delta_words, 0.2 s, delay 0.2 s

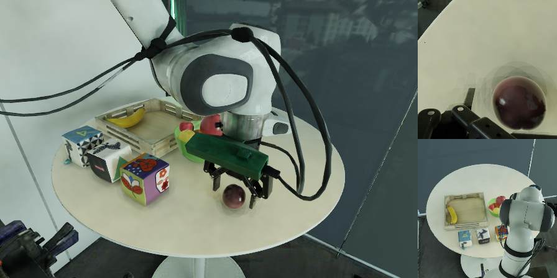R 69 361 380, -1 100 0, -83 0 55, 88. Camera 387, 2 49 87, 100 -3 0

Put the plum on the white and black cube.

R right 2 up 1 away 1 tipaway 0 close 4
